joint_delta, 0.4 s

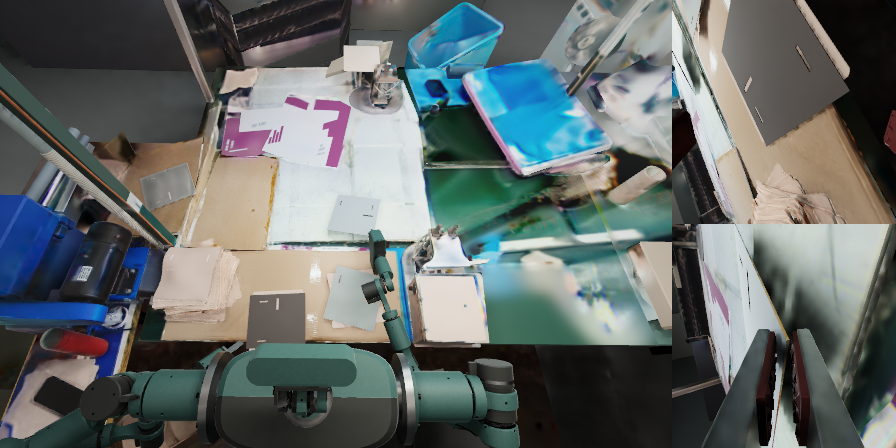R joints 106 -116 72 80 -35 -47 -73, 549 -198 63, 85 11 -51, -51 -10 -86, 6. L joints -6 -31 143 -151 98 43 23, 110 272 84, 59 -49 -64, -47 43 -77, 86. Camera 18 -36 1186, 46 -2 -89, 1 -100 2

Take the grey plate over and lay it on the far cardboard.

R453504366491288515741494
